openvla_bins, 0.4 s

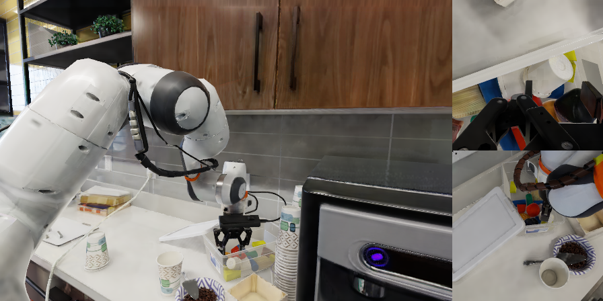R 22 379 821, -1 99 10, -99 0 -13, 54. Camera 548, 2 -99 -11

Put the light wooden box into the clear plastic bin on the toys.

128 128 128 128 128 128 156
